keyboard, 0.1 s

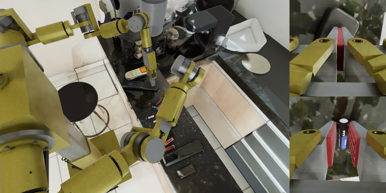R 76 790 430, -32 93 16, -10 13 -99, 14. L 47 780 574, 16 91 -38, 34 -41 -84, 0. Camera 811, 0 85 53, 100 0 0

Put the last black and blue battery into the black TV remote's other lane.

R> r1 w1 x14
